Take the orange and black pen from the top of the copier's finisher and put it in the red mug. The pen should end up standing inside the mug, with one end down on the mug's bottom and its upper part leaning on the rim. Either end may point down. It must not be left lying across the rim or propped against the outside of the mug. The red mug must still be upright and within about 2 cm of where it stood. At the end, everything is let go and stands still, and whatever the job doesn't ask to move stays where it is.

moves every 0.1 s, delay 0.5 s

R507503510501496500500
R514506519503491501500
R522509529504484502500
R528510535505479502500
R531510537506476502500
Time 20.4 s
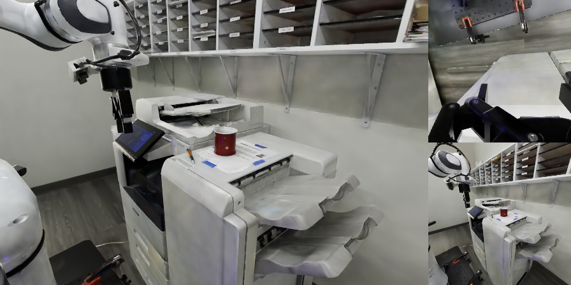C519 R443545393511597479449523583088e385473300

R532508539506475502500
R531506539506474502500
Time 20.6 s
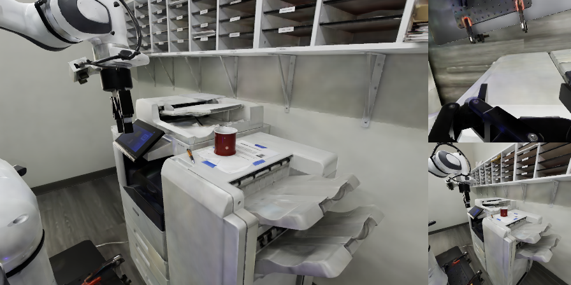C519 R443545394511597480447523582088e385473300

R531505540506474502500
R531504541506474502500
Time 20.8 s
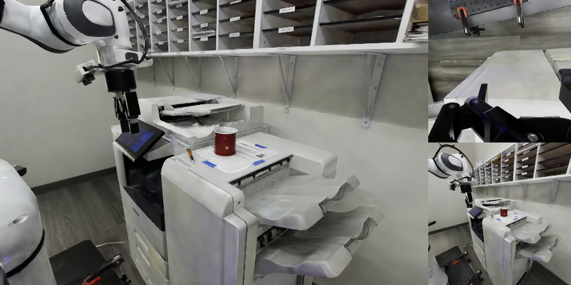C519 R446546398511598484441520578088e387472302

R531505542506474502500
R531506542506473502500
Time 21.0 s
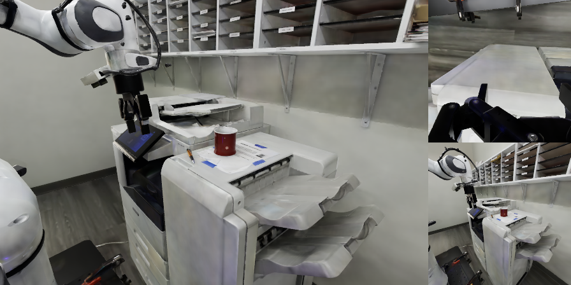C519 R450548403512599489432516572088e390470304

R531507542506473502500
R531509542507473502500
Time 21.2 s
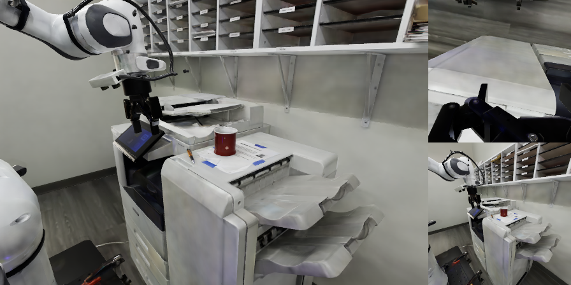C519 R454550409511599494424513563088e393469307

R530510543507474502500
R527512542508474503500
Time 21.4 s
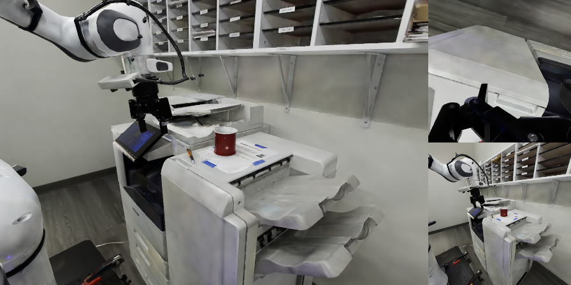C519 R458551414510599499416509554088e397467309

R524512541507476503500
R518509533506481503500
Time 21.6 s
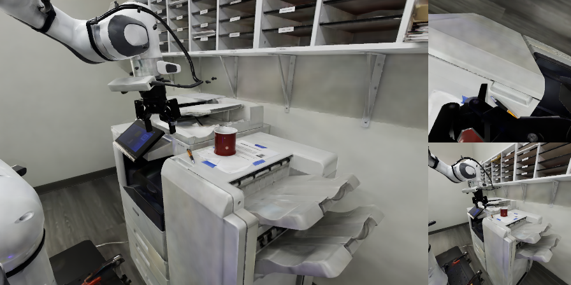C519 R462552419509600503410507542088e401466313

R515508529506483503500
R512506526506483503500
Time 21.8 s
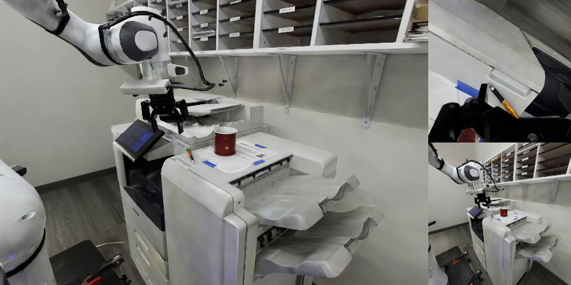C519 R467554424508599507405506530088e405465316

R511505524506484503500
R508502518505488502500
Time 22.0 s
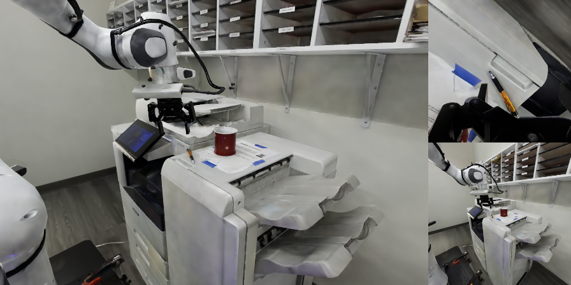C519 R471556429506599511402504518088e409464320

R507501517505488502500
R506500516506487501500
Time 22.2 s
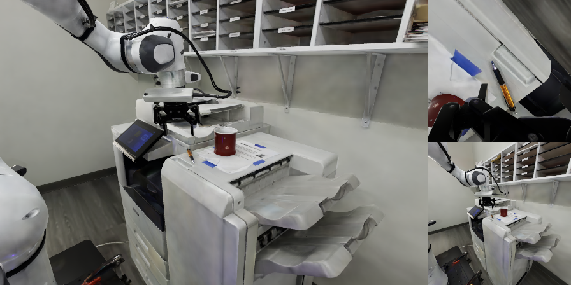C519 R474559433504599514400502509088e413464324

R506500516506487502500
R506500514506488502500
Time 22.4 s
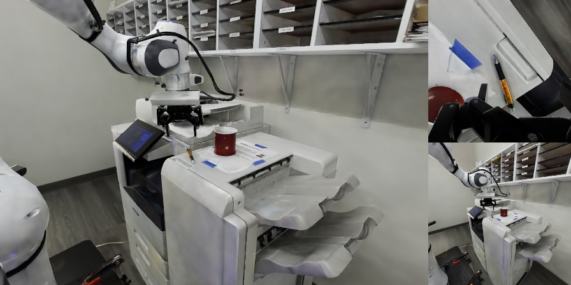C519 R475560436501599516400501501088e415464326

R507501514505488502500
R507501514506488501500
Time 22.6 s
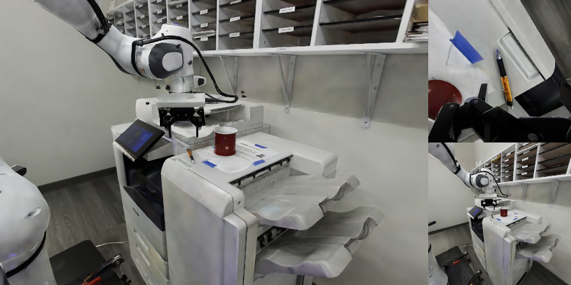C519 R477562438499598518400500495088e416464328

R506500514505489501500
R505499512504493501500
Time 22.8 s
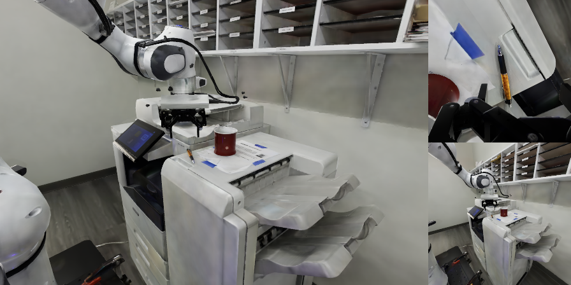C519 R477562439497598519401499488088e417464329

R504497510503496501500
R503496509503498500500
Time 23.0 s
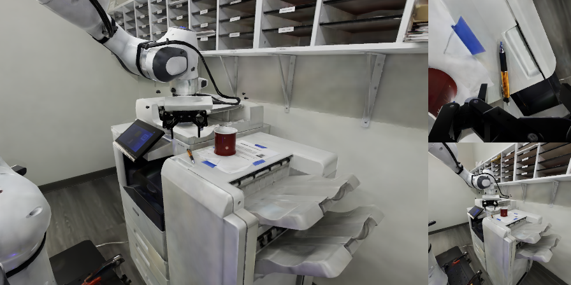C519 R478563440495598521402499483088e418464330

R502495508503498500500
R502495508503499500500
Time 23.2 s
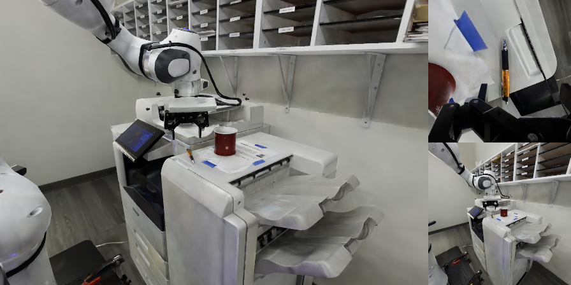C519 R478564441493597522403498477088e419464331

R502495507
R502496506
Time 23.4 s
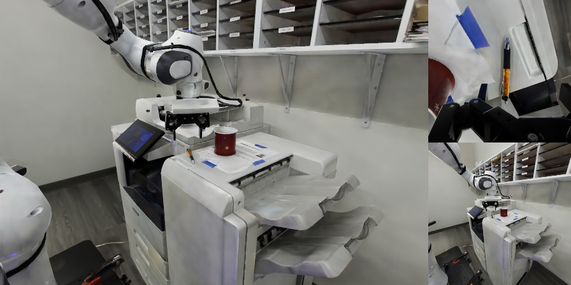C519 R479564441492597522404498474088e420465331

R501498504
R501499502
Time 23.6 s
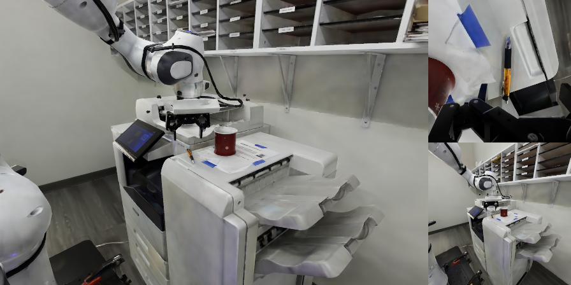C519 R479564442492597522404498473088e420465332

hold
hold
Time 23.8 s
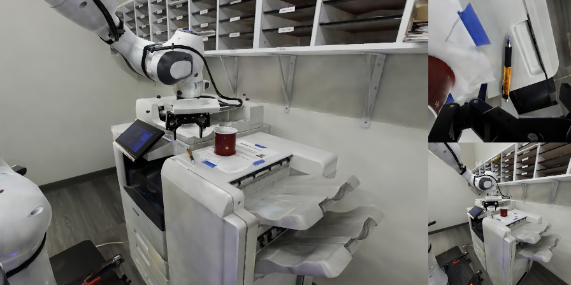C519 R479564442492597523404499473088e420465332

hold
hold
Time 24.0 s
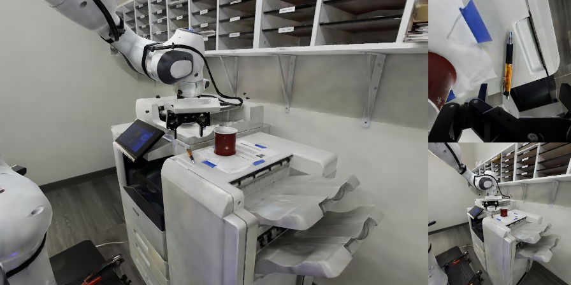C519 R479563443492597524404499472088e420465332

R503512498504500502482
R506523495509500503482
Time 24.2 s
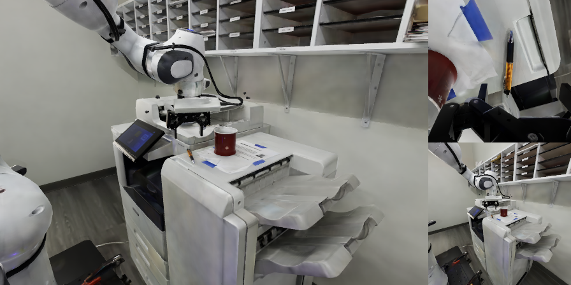C519 R479563444492597525404499472088e420465332

R508534492515500504467
R507541489519501505477
R504538488518501505472
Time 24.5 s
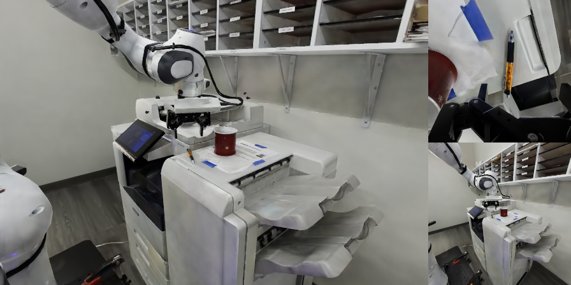C519 R479563444492596525404499472088e420465332

R501533489516500504482
R498525492510500501487
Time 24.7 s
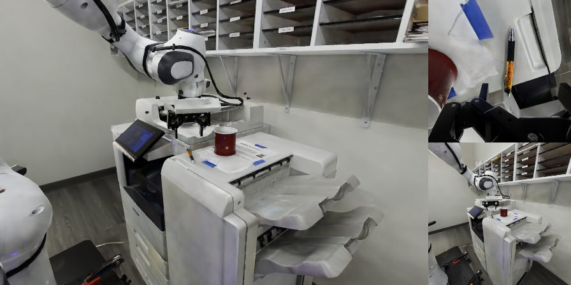C519 R480564444491596527404499472081e421465332

R496520495505500500493
R495515496
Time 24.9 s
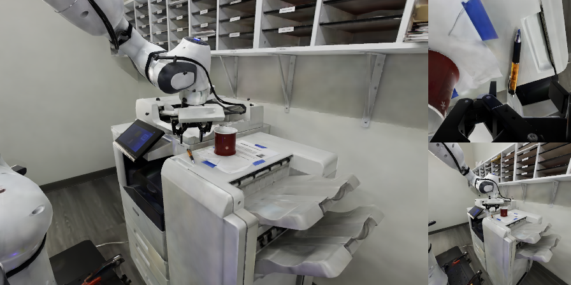C519 R482568445488593536404498472063e422465333

R495513497
R496509497500499499487
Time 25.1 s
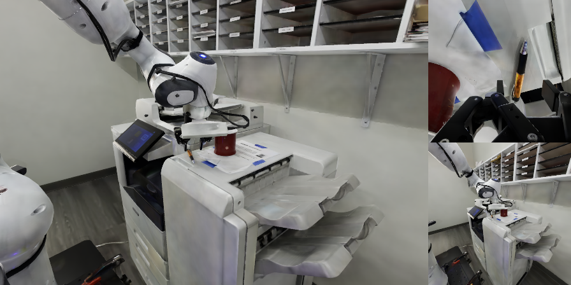C519 R483574444485588545404497473050e423465334

R496506496500499499486
R496504496500500499463
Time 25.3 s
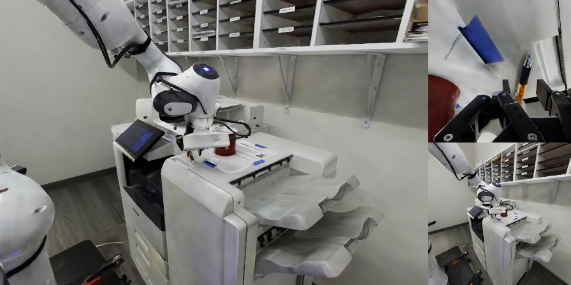C519 R484578443484585550404498473039e424465335

R496502496500500500473
R496502496500500500474
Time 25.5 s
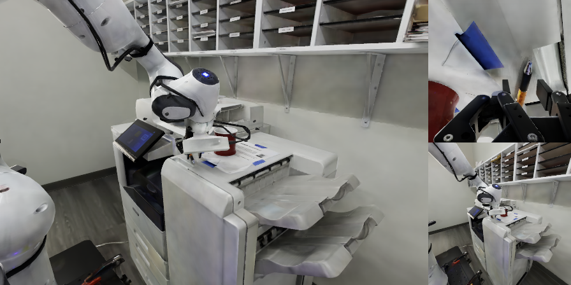C519 R483580443484585551404498473040e425465336

R496502496500500500483
R498487494497499498490
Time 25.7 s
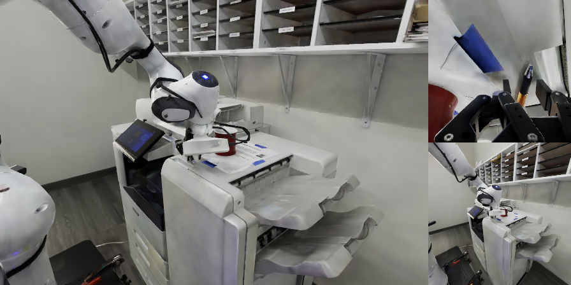C519 R483582443484585551404498473033e425466336

R500472492494498497490
R507452490489497495490
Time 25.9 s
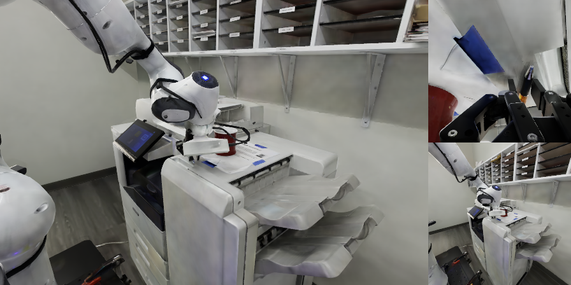C519 R483582443484585551404498473022e425466337

R512435490486496494490
R520424491484496494490
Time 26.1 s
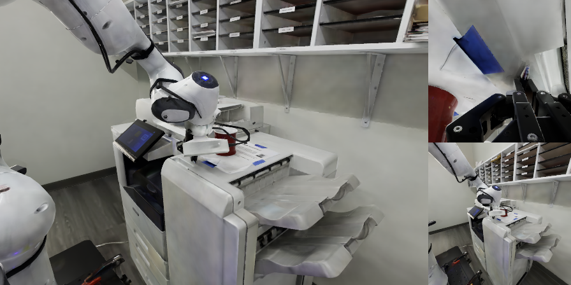C519 R483582443484585551404498473011e425466337

R528421491482497493490
R538426494480497493490
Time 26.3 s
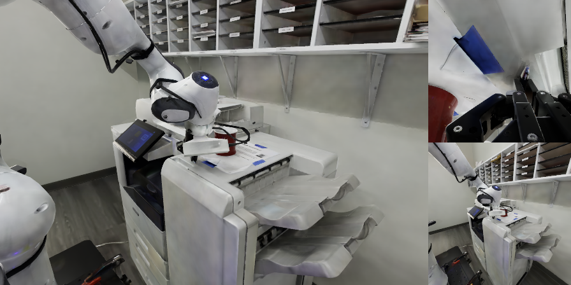C519 R483582443485585550404499472011e425466336

R545432497479498493490
R551443502478498492490
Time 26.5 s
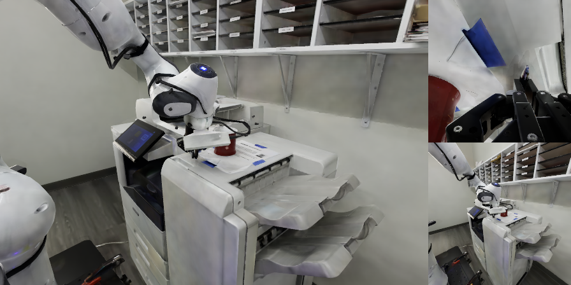C519 R484577442487588545405501470011e424465334

R555454507478499492490
R556468510477499492490
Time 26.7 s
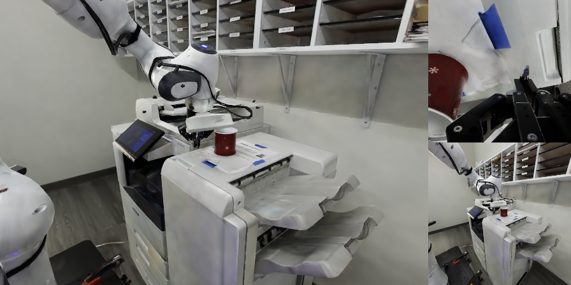C519 R487566442489591539406503466011e422465331

R553478510478499492490
R544486507482501494490
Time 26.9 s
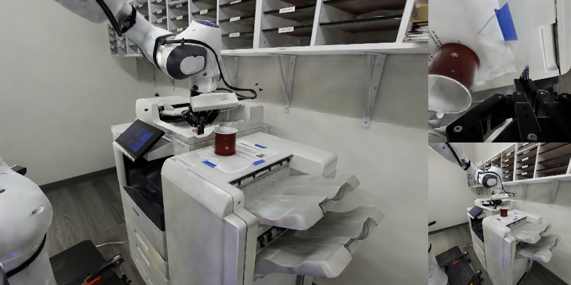C519 R491554441491594532407504463011e422465330

R539490505483501494490
R535490501484501494490
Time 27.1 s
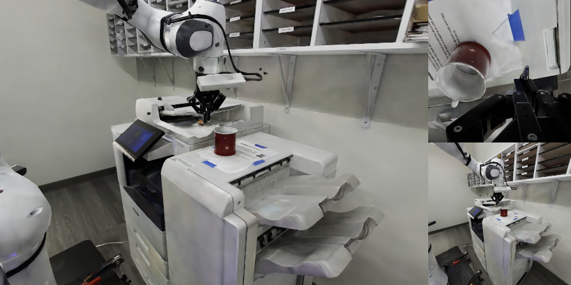C519 R497544441495597525408505460011e423465333

R532489499484501494490
R525490498487502495490
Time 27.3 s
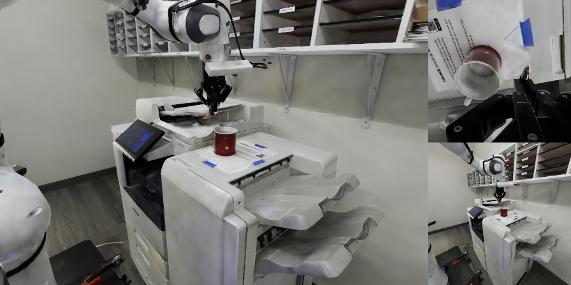C519 R503539443498599516410506457011e427466338

R523491497488502495490
R521492496488502494490
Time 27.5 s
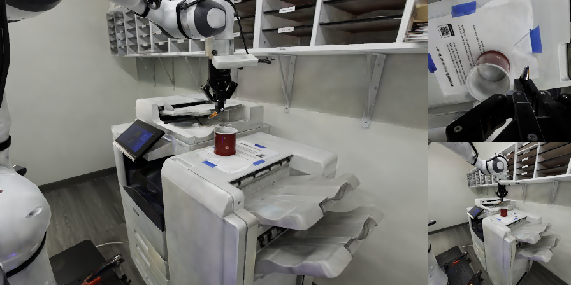C519 R508538445501600509411505455011e431468345

R521492494487502494490
R519493494487502494490
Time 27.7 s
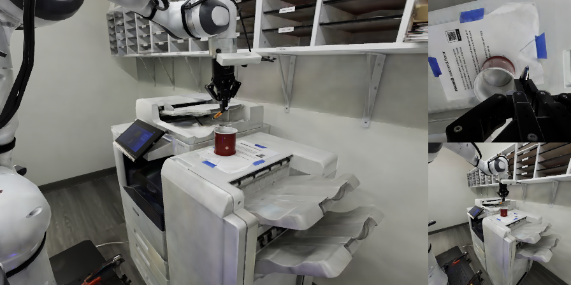C519 R512537446504600503412505453011e433470349

R518493495488502494490
R519494495488502494490
